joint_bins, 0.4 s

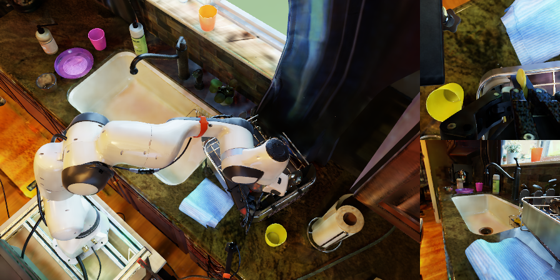R joints -29 15 -17 -99 2 103 -23, 415 -408 218, -17 9 -98, 40 92 1, 8. Camera 45 -585 1409, 34 31 -89, 68 -74 1

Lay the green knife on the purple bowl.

127 109 128 128 122 109 128 0
